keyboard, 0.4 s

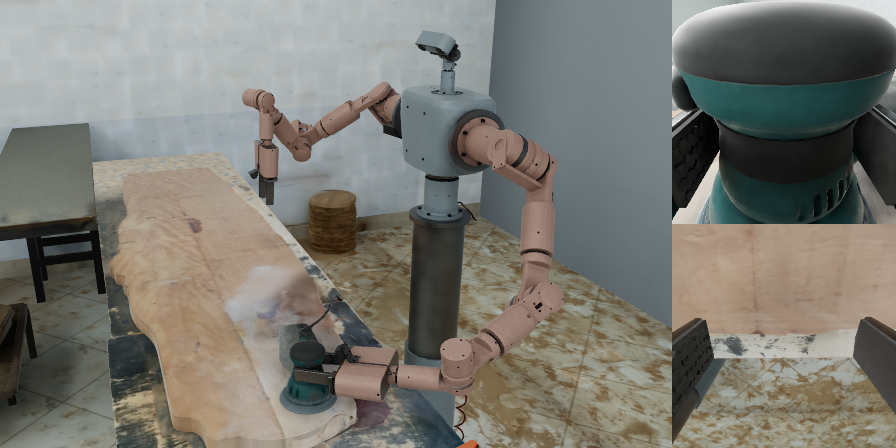R -235 684 2137, -4 100 -2, -35 0 94, 82. L -62 770 1228, -94 9 32, 32 0 95, 64. Camera 886, 0 34 94, 100 0 0

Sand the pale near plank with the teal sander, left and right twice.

L> d6 s24 q3 x40
